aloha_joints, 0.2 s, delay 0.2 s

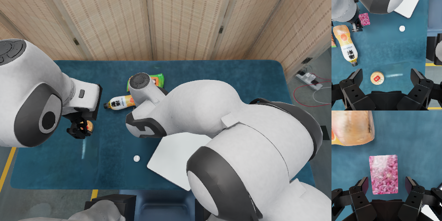R joints 23 30 13 -121 -13 150 -8, 460 93 33, 0 -1 -100, 16 -99 1, 66. L joints -1 -40 1 -153 -1 112 45, 332 245 317, 0 -3 -100, -100 0 0, 85. Camera 156 -12 867, 37 3 -93, 5 -100 -1
[-0.019, -0.697, 0.019, -2.666, -0.017, 1.961, 0.786, 1.00, 0.409, 0.531, 0.223, -2.110, -0.231, 2.614, -0.146, 0.77]

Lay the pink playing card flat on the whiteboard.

[-0.019, -0.697, 0.019, -2.666, -0.017, 1.961, 0.786, 1.00, 0.403, 0.568, 0.227, -2.089, -0.245, 2.631, -0.193, 0.78]
